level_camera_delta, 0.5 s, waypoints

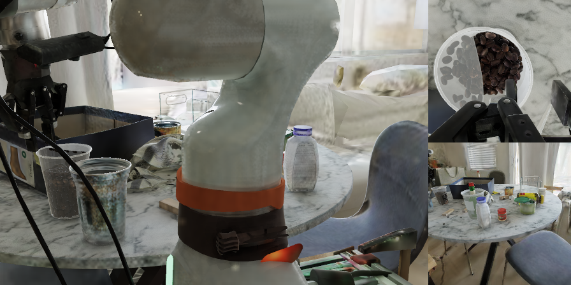R -298 203 812, 6 99 10, -49 12 -86, 33. Camera 353, 0 25 97, 100 0 0

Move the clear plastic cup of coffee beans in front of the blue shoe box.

R501465492501499500499
